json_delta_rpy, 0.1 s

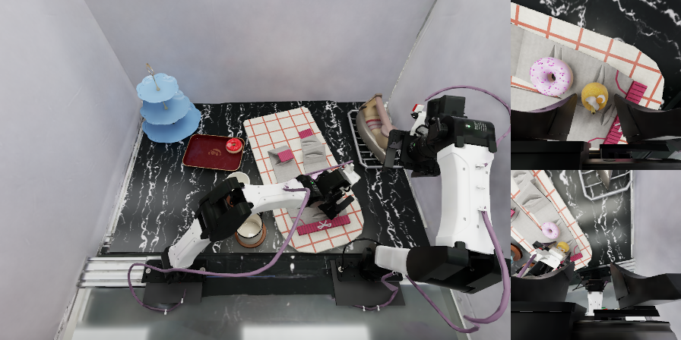R 230 -361 249, 39 -10 -91, -24 -97 0, 76. L 224 -198 45, 36 -52 -77, -83 -56 -1, 78. Camera -124 33 850, 51 2 -86, 0 -100 -3

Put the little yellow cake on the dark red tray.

{"left": {"position": {"x": 0.2, "y": -0.2, "z": -0.4}, "rotation": {"roll": -0.1, "pitch": -0.2, "yaw": 0.2}, "grip": 0.82}}
